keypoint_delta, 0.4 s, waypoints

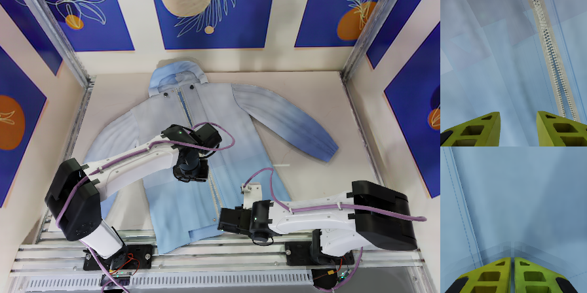R 89 827 251, 1 85 53, 100 -3 4, 0. L -88 756 335, 2 99 11, 100 -1 -5, 25. Camera 857, -1 86 51, 100 1 0

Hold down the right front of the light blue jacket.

R497507501502491514502492512 L520505483490501456499500454
